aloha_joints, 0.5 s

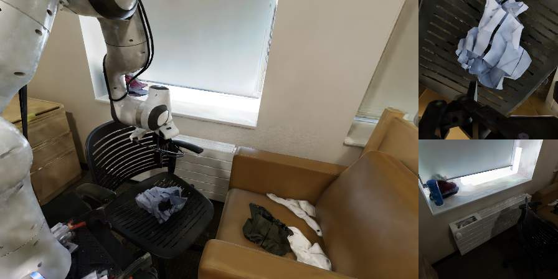R joints 9 33 9 -129 -5 166 75, 510 189 -18, 5 8 -100, 81 58 8, 88. Camera 22 -429 526, 70 52 -48, 62 -78 7
[0.160, 0.568, 0.160, -2.257, -0.093, 2.906, 1.317, 1.00]

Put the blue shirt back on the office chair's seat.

[0.163, 0.540, 0.161, -2.284, -0.066, 2.905, 1.311, 1.00]
